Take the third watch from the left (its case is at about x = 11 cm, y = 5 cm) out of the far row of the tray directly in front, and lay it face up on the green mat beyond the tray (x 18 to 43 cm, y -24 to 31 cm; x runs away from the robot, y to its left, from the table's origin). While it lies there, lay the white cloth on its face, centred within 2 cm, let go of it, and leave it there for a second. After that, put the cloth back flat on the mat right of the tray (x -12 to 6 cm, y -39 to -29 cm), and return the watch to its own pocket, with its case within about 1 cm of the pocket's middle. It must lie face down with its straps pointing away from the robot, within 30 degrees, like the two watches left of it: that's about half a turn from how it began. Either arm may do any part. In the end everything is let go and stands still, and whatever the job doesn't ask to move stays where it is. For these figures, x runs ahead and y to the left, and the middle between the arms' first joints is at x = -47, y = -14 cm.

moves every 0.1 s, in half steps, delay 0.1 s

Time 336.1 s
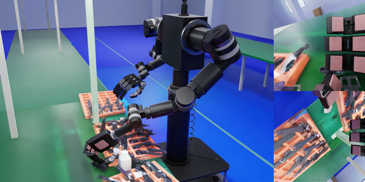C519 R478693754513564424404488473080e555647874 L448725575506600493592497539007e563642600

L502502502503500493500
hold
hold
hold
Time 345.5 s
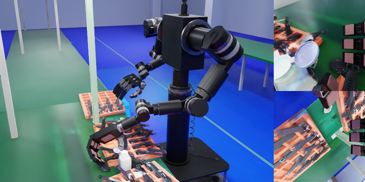C519 R478693754513564424404488473080e555647874 L460718581497598521576489564060e578651611

L504504501
L504504501502496500500
L504502501
L505502503500498502500
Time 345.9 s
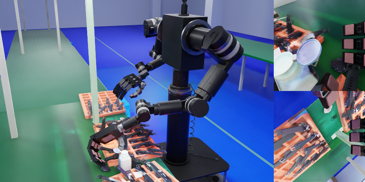C519 R478693754513564424404488473080e555647874 L461718581496597522574488566060e578652613

L504504501502496502500
L504504501
L504502501502496500500
Le497498521
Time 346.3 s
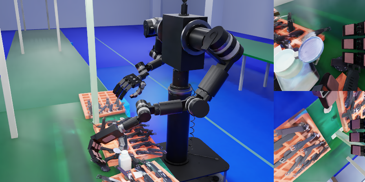C519 R478693754513564424404488473080e555647874 L462719581495597523572488568061e579652614

Le498498514
hold
hold
hold
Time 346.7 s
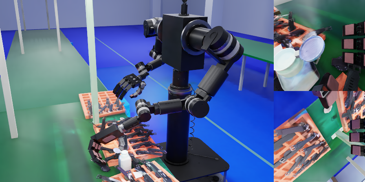C519 R478693754513564424404488473080e555647874 L462719581494597523572488568061e578652616

hold
hold
L500496498
L497492496
L497494496505496505500
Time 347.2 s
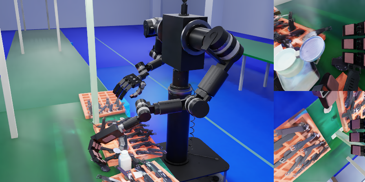C519 R478693754513564424404488473080e555647874 L462718581495597523572488568061e578652616

L499494494509492509500
L503500493511490508500
L501500494513490508500
L503502495513490508500
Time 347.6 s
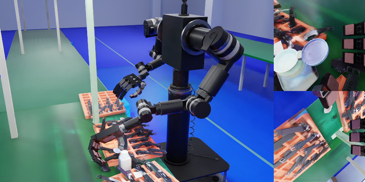C519 R478693754513564424404488473080e555647874 L462717580487594531568486572061e580652616

L501500496507494505500
L502502498507494505500
L501500496511492508500e503500510
L503502493513490508500e505502509
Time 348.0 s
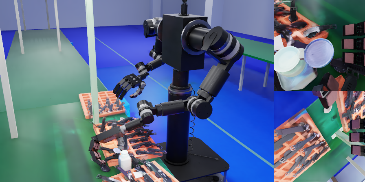C519 R478693754513564424404488473080e555647874 L462717579480591536565485574061e581653616

L500502500511492506500
L500500500
hold
hold
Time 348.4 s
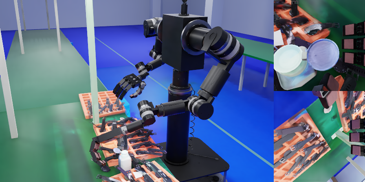C519 R478693754513564424404488473080e555647874 L462718579476589540563483576061e582653616

hold
L500502498
L500504498
L500504500
L500504500
hold
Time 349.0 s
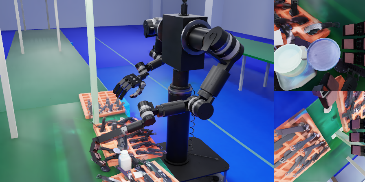C519 R478693754513564424404488473080e555647874 L462719579476589540563483576061e582653616

L500504500
L500504500
L500504500
L500504500
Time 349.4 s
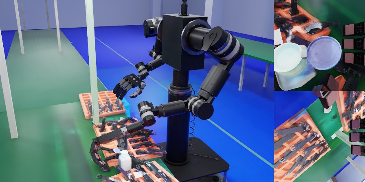C519 R478693754513564424404488473080e555647874 L462719579476589540563483576061e582653616

L500506500
hold
hold
L500502498
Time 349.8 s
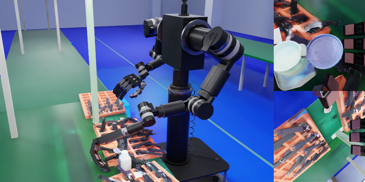C519 R478693754513564424404488473080e555647874 L462720579476589540563483576061e582653616

L500504498
L500504500
L500500500
hold
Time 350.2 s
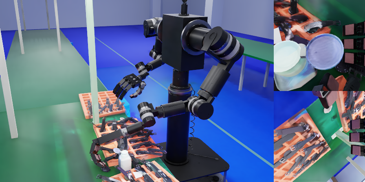C519 R478693754513564424404488473080e555647874 L462720579476589540563483576061e582653615

hold
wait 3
L500502500
hold
hold
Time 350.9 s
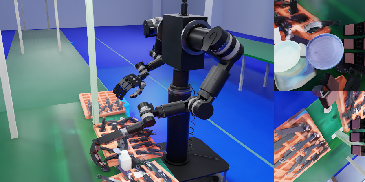C519 R478693754513564424404488473080e555647874 L462720579476589540563483576061e582653615

hold
L500502500
hold
L499502496498500498500
L497500492497498496500
L497500492
L497500494498498498500
